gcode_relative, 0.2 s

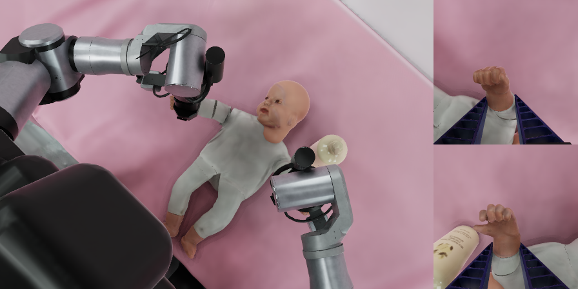R 374 -181 93, 9 -8 -99, -93 35 -11, 39. L 359 138 100, -5 3 -100, 87 49 -2, 40. Camera 187 -105 1136, 13 13 -98, 69 -73 0

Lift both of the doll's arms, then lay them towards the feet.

T1 G91 G1 X-13.6 Y-1.8 Z-11.1 A5.2 B-2.8 C-7.2 S0.0
T2 G91 G1 X-19.8 Y-6.2 Z-13.8 A-5.2 B-3.5 C11.5 S0.0
